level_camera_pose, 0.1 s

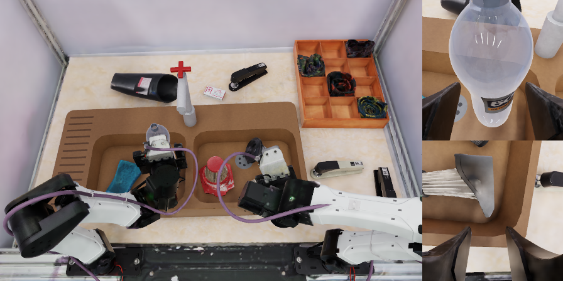R 148 852 325, 11 69 71, 93 -32 17, 42. L -182 845 457, -18 10 98, 98 -1 19, 76. Camera 964, -4 87 49, 100 5 0
R537713331511569571593468517042 L454711364482510598598499519076

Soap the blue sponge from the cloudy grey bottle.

L455711368483510598598499518075
